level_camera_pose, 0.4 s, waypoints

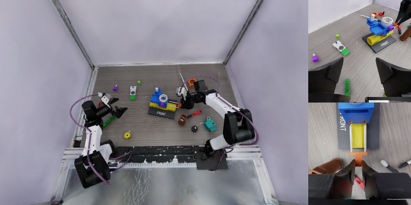R 160 867 454, -69 71 18, 25 0 97, 18. L -228 782 430, 73 15 67, 68 -2 -73, 88. Camera 956, -3 87 49, 100 3 0
R540717364431571518525500597018 L443696358573515567568498427088

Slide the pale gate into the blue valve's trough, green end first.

R539717364433572517524500597000 L443695358573515567568500426089
